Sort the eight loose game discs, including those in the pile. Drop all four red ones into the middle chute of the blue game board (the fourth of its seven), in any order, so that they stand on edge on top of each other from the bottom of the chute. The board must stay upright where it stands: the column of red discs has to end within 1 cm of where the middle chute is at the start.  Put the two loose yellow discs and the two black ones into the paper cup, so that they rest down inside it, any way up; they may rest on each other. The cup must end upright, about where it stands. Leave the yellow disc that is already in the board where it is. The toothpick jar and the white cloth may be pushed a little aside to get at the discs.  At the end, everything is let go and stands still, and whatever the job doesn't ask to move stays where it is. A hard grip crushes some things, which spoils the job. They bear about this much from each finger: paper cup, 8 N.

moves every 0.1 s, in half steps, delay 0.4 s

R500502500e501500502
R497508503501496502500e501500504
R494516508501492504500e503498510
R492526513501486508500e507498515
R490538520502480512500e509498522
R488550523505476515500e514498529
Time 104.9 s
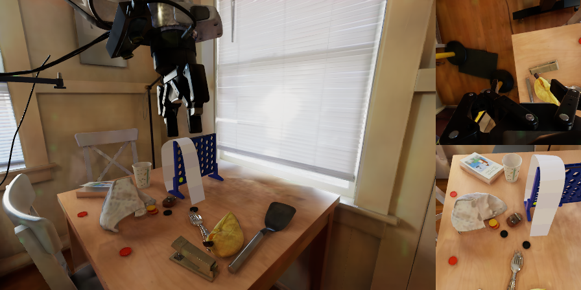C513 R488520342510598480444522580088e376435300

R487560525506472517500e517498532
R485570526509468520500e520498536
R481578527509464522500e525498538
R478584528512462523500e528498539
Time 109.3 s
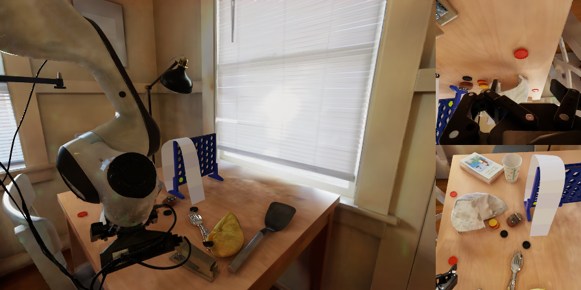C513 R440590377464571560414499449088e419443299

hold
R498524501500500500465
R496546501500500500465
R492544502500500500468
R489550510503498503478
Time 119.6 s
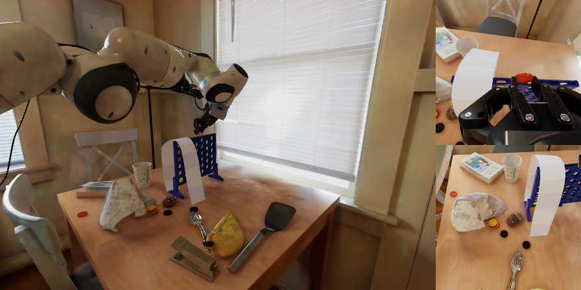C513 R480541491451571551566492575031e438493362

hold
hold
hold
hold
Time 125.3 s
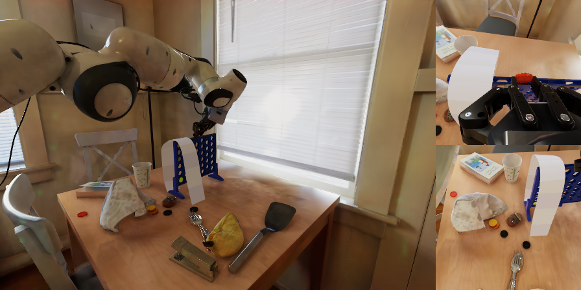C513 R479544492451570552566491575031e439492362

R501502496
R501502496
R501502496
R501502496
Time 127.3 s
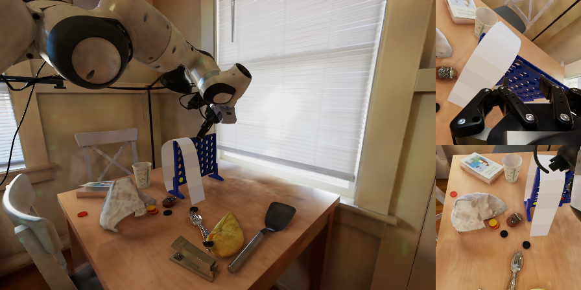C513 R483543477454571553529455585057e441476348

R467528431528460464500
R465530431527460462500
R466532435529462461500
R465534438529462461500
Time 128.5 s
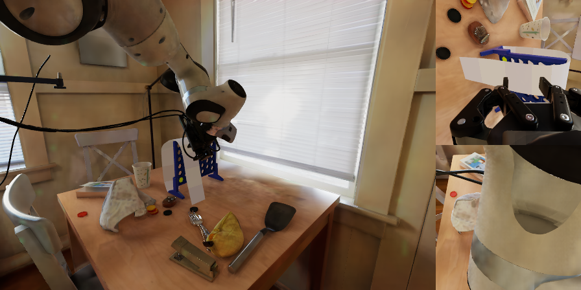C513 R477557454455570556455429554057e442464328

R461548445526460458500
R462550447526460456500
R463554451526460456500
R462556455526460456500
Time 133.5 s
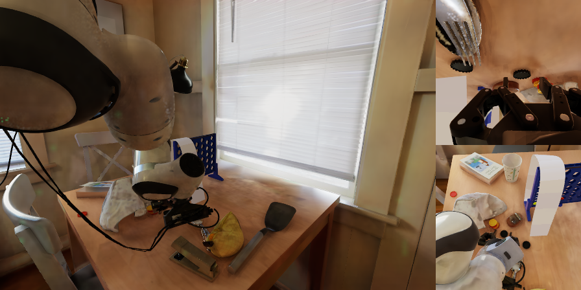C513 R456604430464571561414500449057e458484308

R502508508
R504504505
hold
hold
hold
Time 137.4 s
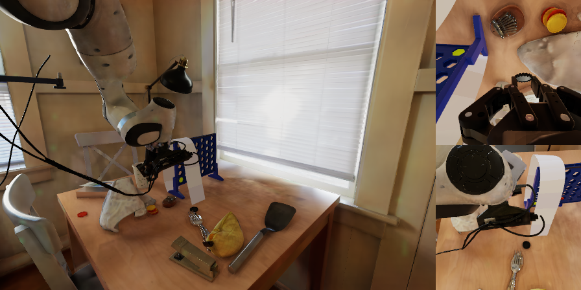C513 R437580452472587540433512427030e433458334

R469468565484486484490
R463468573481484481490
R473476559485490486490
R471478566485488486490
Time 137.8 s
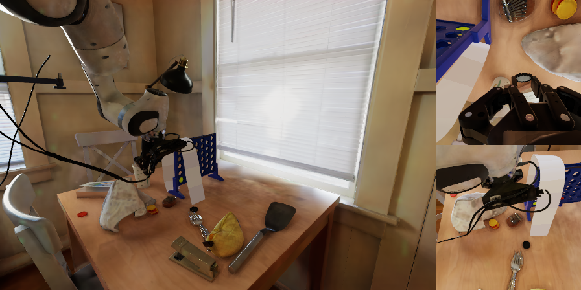C513 R431577459476592532440513421030e426456341

R471482573484486484490
R468484582482484483490
R462492597480482483490
R463500598478482484490
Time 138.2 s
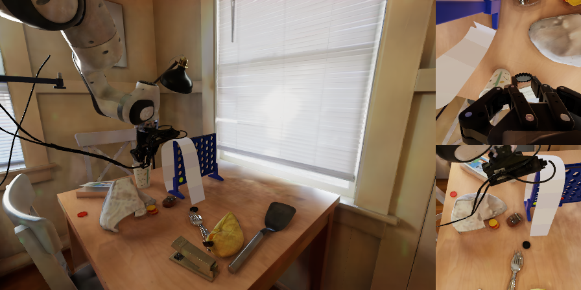C513 R425573467482595525449513415030e421456348

R471508592480484485490
R483514577484488490490
R490522566485492492490
R497528556485494494490
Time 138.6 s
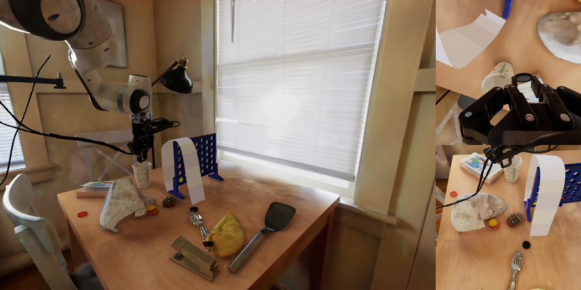C513 R419568475490598516460511409030e416459355

R497528549487494494490
R496528546490494495490
R494524540491494497490
R495522535491494497490
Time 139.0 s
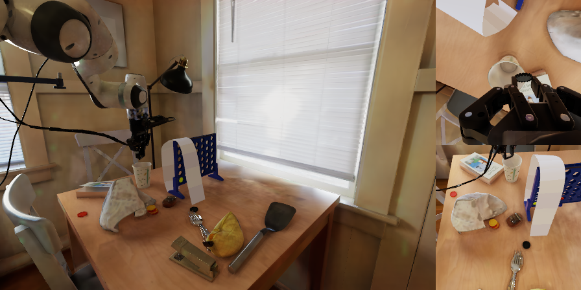C513 R415568484495600508468506405030e413466364

R494520533491494497490
R494520533492494494490
R495518529492494496490
R495516525493496498490
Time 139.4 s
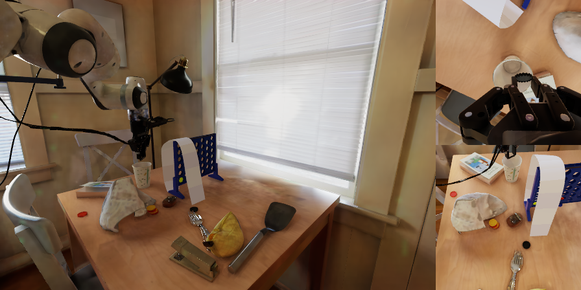C513 R414571488498600504471503404030e411472370

R497514518
R501512515
R501512510
R501512508
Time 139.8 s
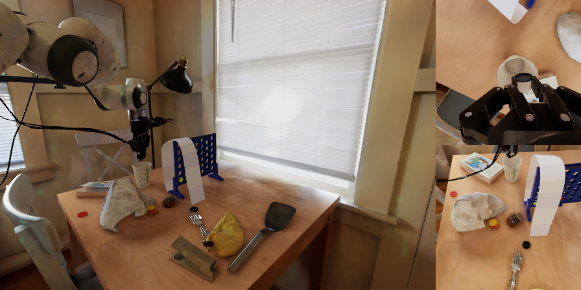C513 R414572491500600502474502403030e410476373

R499508511
R500502513
R501496510
R504494505
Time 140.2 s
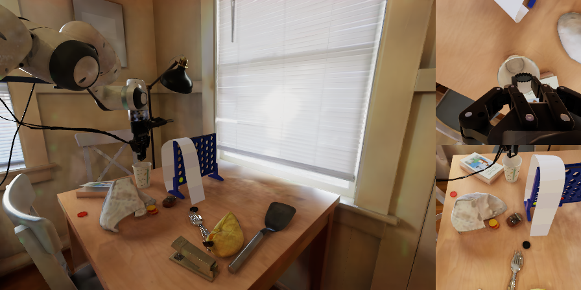C513 R413573491500600500475500403030e409478374

R504494501
R504496499
hold
R499500496
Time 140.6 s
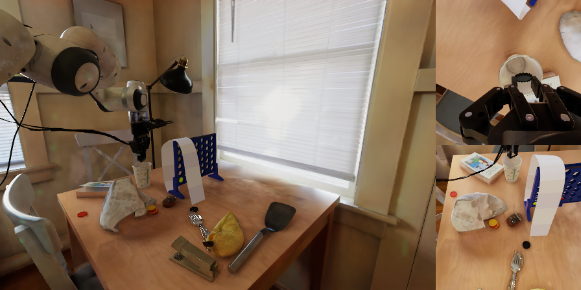C513 R413574493500600499475499403030e408481376

R499500496
R499500496
R499500496
R499500496
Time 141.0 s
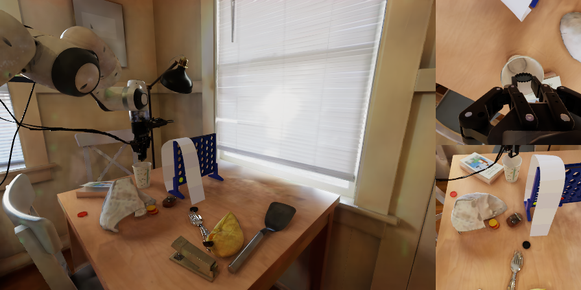C513 R414573493500600500475500403030e408481376

R499500496
R499500496
R499500496
R494520496
R492540496
R493538498
R497546505
R499544511
R502544514506502498490
R501538515508502498490
R501532515508502498490
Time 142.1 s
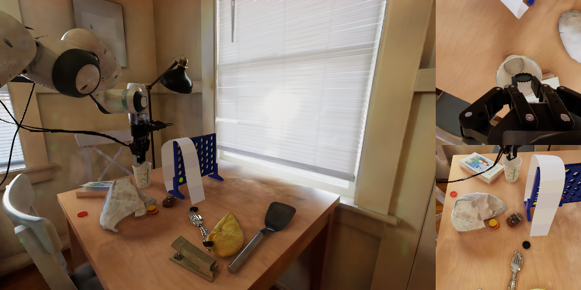C513 R412577491499600497475497403030e409482376

R501528515508502498490
R501524515505502496490
R502524514505502496490
R501520515505502496490
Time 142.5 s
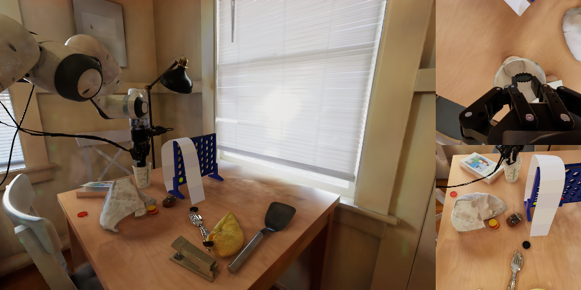C513 R412583491499600497476497403030e409484377

R501518516506502498490
R499518517506502498490
R499514517508502498490
R501512516508502498490
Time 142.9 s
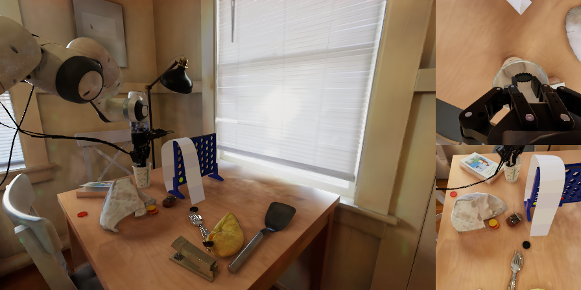C513 R412586491499600497476497403030e409485378

R501508516507502496490
R501506515505502496490
R501506515505502496490
R501506515505504496490
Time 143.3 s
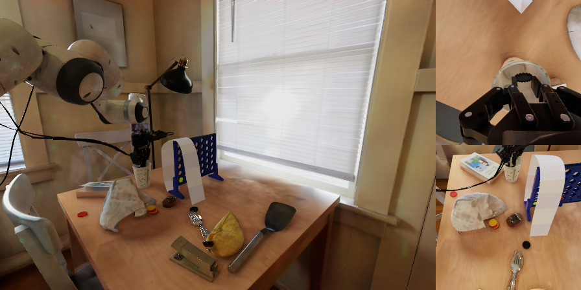C513 R412587491499600497476497403030e409486378

R500506513506504498490
R499504509
R499502504
hold
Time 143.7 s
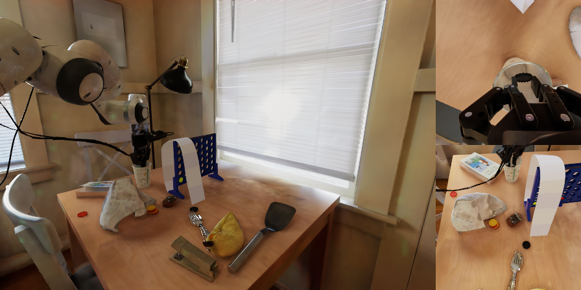C513 R413588491499600498476498403030e409486378

hold
hold
hold
R499500498500500500514
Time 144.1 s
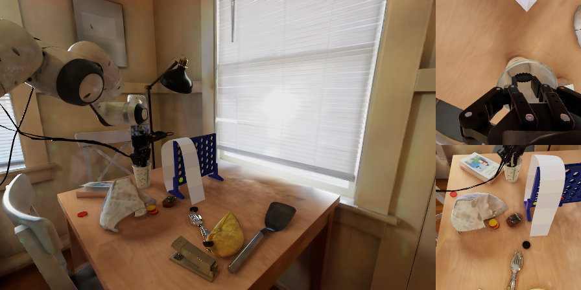C513 R412588493500600500475500403030e409486378

R499500498500500500508
R501500497500500500508
hold
hold
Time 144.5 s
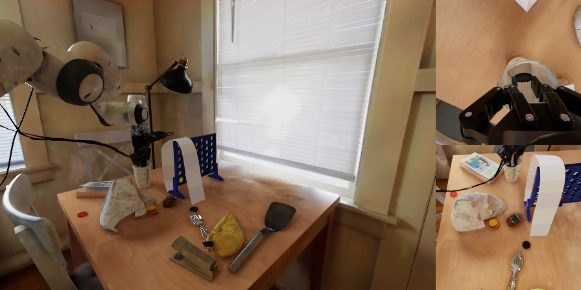C513 R412588493500600500474500403030e409486378

hold
hold
hold
hold
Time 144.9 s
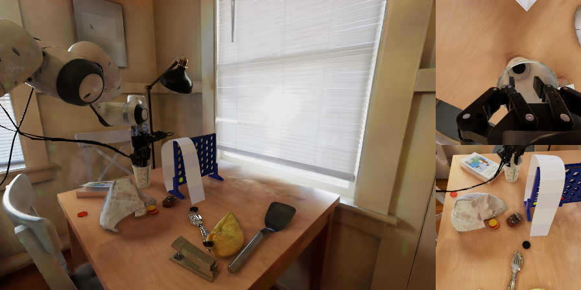C513 R412589493500600500474500403038e409486378

hold
R499456498
R499414498
R506370487499498504500
R507344470497498509500
R517366442498496520506
R524402419499492528506
R531438402500490532500
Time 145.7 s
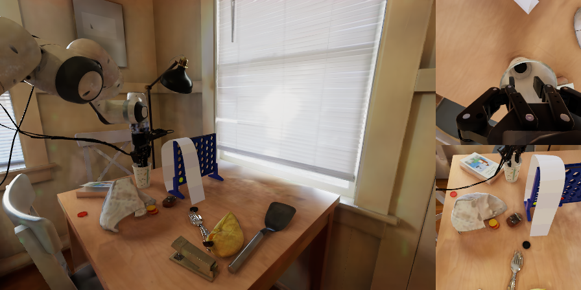C513 R413584494501600502474502403038e409484377

R520468413499490528500
R519484416502490527500
R514494420504490526500
R516496415507490527500
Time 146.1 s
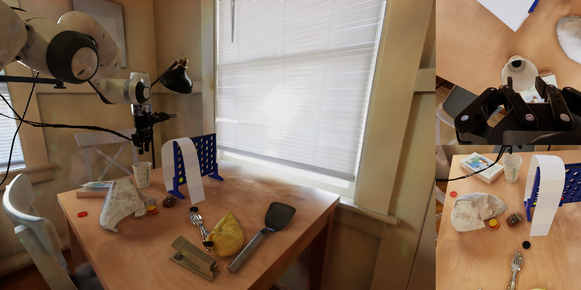C513 R418565490495600504474502403044e412473370

R512492429506492523500
R516496427507492523500
R516500427508490525500
R519504422511490526500
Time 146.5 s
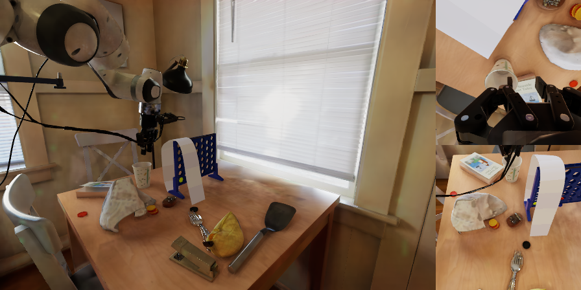C513 R424563478483598504476499403044e419466360

R516502438509492522500
R518506439509492522500
R516510440510492524500
R519516435511492526500
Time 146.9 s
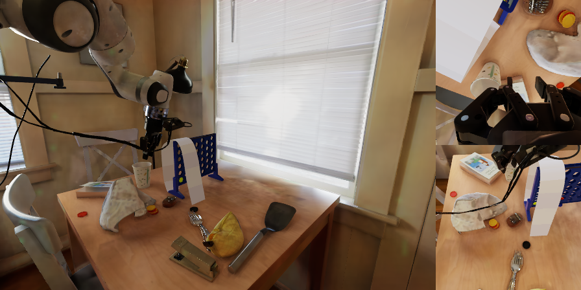C513 R429565466473596504478498402044e424462352

R515510449509492522500
R516516453510492524500
R513520456511492528500
R514528451512492532500
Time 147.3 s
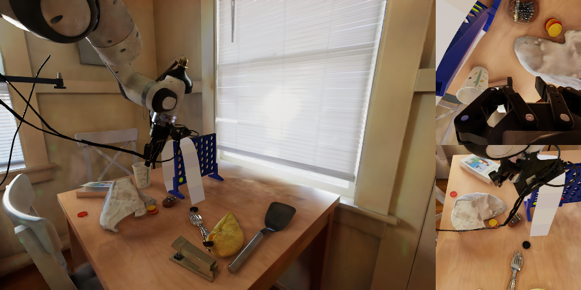C513 R434568457465593505480498402044e428460346

R508524466511492528500
R508530466511492532500
R505536469512492536500
R504540467510490539500
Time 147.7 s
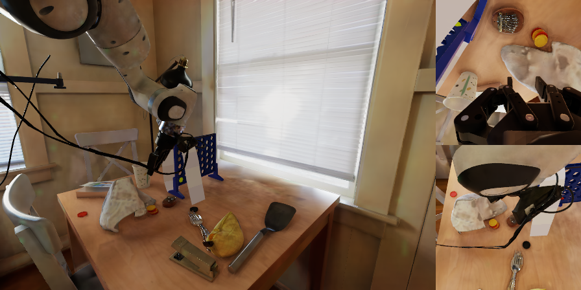C513 R440574445455589506482498402044e433460340

R505532475511492534500
R499532490512494530500
R495528504511494526500
R491524511509494522500
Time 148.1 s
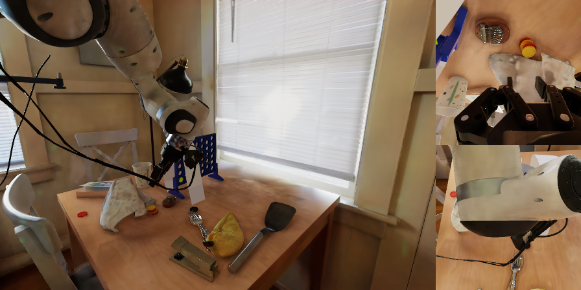C513 R443581436446584507483497401044e439464336

R490518516509494520500
R495512518510494518500
R497508518509494516500
R500504519509496514500
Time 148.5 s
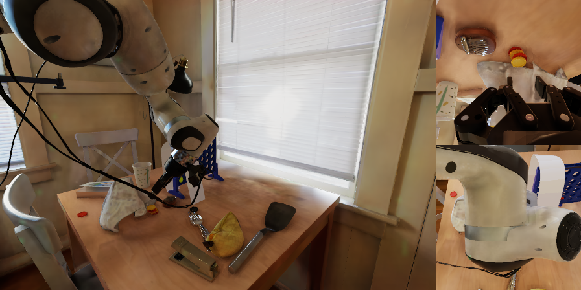C513 R444590430438578507485497401044e445470334

R501504516509496514500
R501502516508496512500
R501504516508496512500
R502500518508496512500
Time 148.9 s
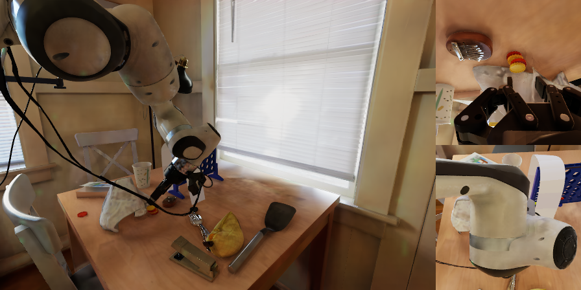C513 R443594429435575507485497401044e447474334

R502494520508496512500
R503490522509496510500
R503488522509496510500
R505486522509496510500
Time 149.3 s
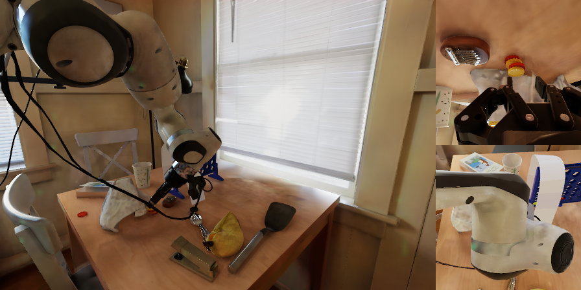C513 R442596428434574507485497401044e448475334

R505486522508496510500
R502486520507496508500
R501490516504498507500
R498494513
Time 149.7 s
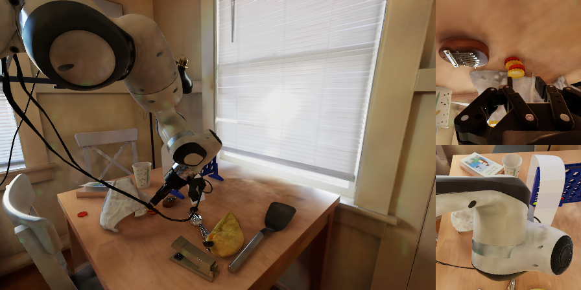C513 R442597428433574508486497401044e449477334

R496496508
R497498503
hold
hold
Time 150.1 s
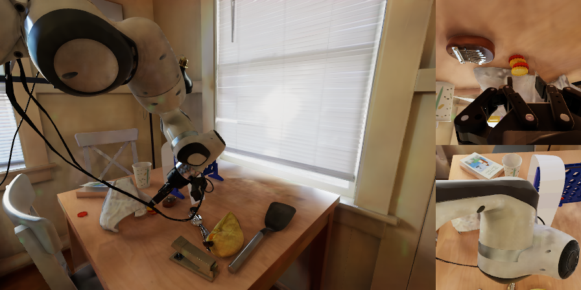C513 R443596429430571509487499401044e450478335

hold
hold
hold
hold
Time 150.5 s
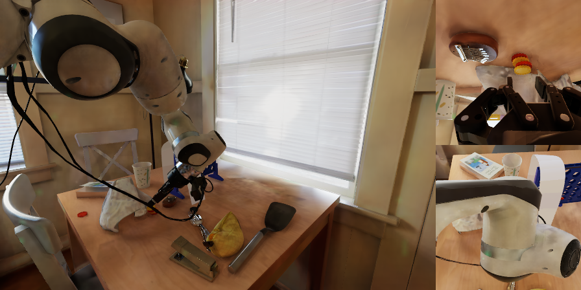C513 R443596431429570509488500401044e450479335

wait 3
R495506497
R493514498
R489518497
R491518499
R490522501
R490526503
R490530503
R491530505
R493530504
R497526505500502494500
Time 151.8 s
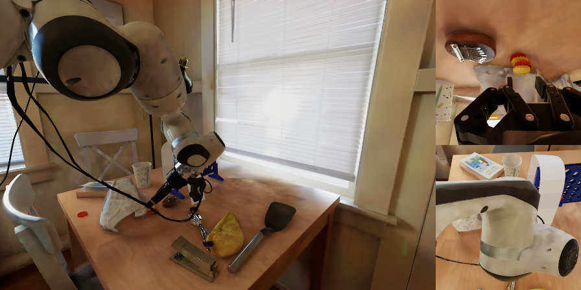C513 R441596430429570508488499401044e450480335

R499524504502502493500
R502522506502502493500
R501520504500500494500
R501518504
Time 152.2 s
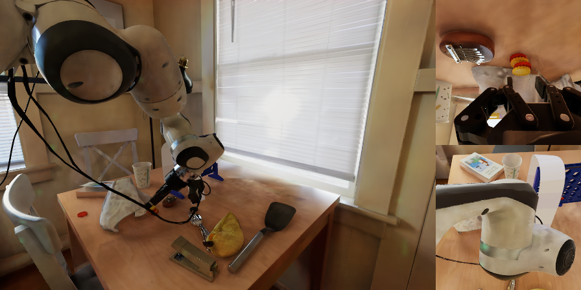C513 R440598430428569508488499401044e451481336

R501518504
R503518503
R502514499
R502508499
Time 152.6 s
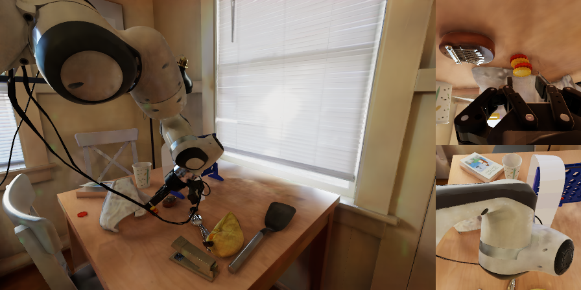C513 R440598430428569508488499401044e451481336

R501504497
hold
hold
hold
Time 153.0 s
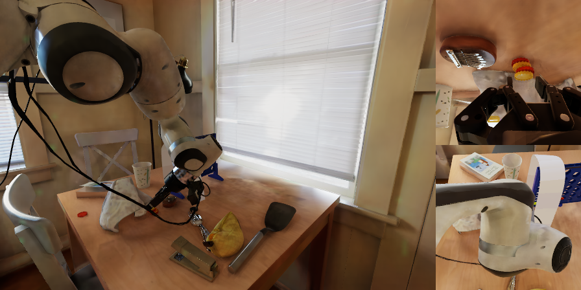C513 R440600431430570508488500401044e450481337

hold
R500498500500500500460
R500498500500500500460
R500498500500500500460
R500498500500502500470
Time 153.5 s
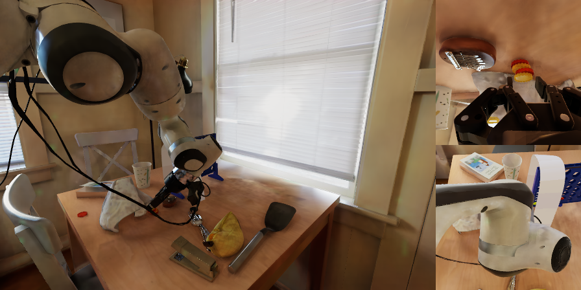C513 R440601431430571508488500401044e450481337

R500498500500502500471
R500498500500500500471
hold
hold
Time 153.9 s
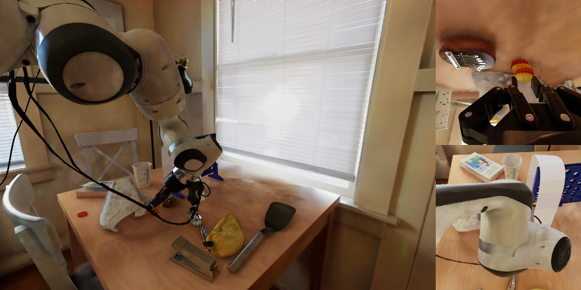C513 R440601431430571508488500401030e450481337

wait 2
R500470506501502497490
R502442512501502496490
R502408537501506483490
R502382556499508471490
R491372575499512458490
R479370585497512451490
R460384591493512447490
R450396592493512446490
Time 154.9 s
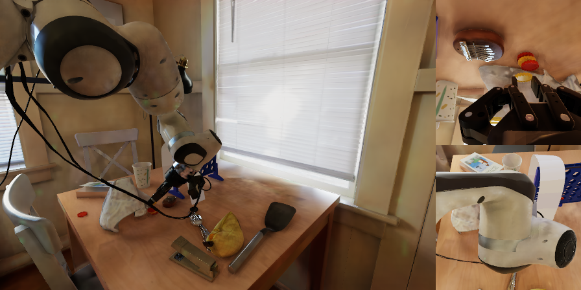C513 R441597434431572510487501401030e450479336

R448424584491510453490
R453450576491508461490
R464468571491508467490
R484484554493506477490
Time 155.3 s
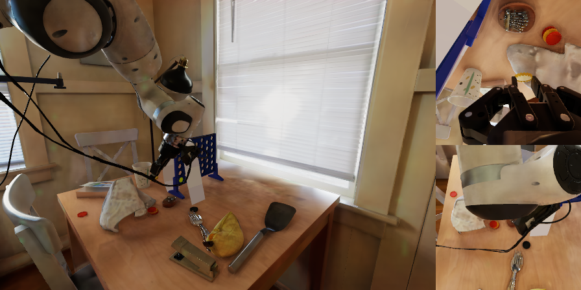C513 R439579448448584514481505402030e439466339

R486490559494506481490
R482492569492506482490
R472494583491506480490
R474498569491504486490
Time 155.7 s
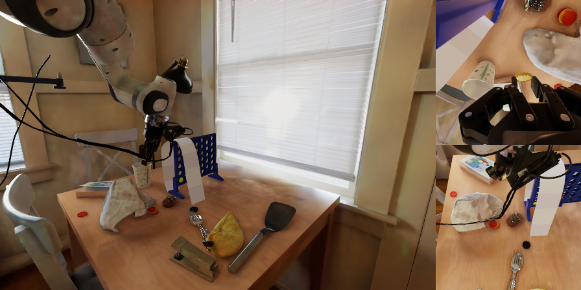C513 R428568462469594512479506402030e425458346

R467506572489502485490
R470512575486504483490
R471514579486504483490
R475514571487504487490
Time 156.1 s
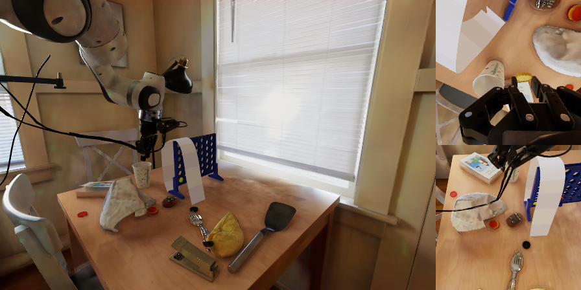C513 R424566471480597511477507403030e420459353

R480520561487504487490
R490526552488504489490
R494528546488504489490
R494526540491504490490
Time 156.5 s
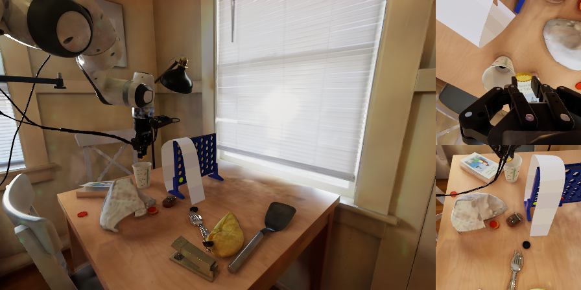C513 R418567480488599508477505403030e416464361

R495522535491504492490
R497518528491504492490
R499516523492504494490
R499514521492504494490
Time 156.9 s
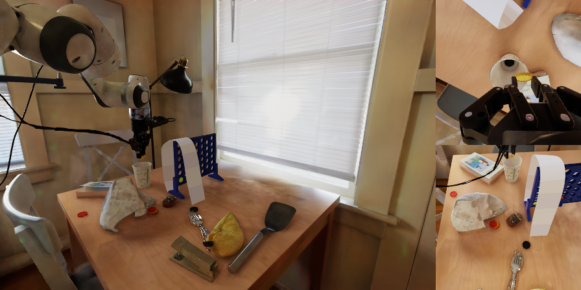C513 R415569486493600505477503403030e412470367

R498514520492502494490
R498514520494502494490
R499510515494502494490
R501508510494502496490
